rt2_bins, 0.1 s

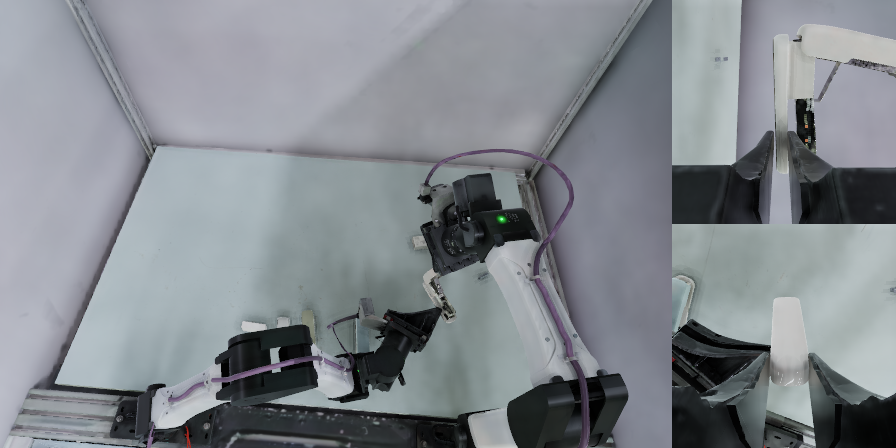R 310 -231 213, 38 18 -91, 47 -88 2, 28. L 247 -233 104, 89 -46 -1, 0 -2 100, 9. Camera -84 -28 938, 54 2 -84, 7 -100 2

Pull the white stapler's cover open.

0 130 129 128 128 128 129 188 128 128 128 128 128 128 255
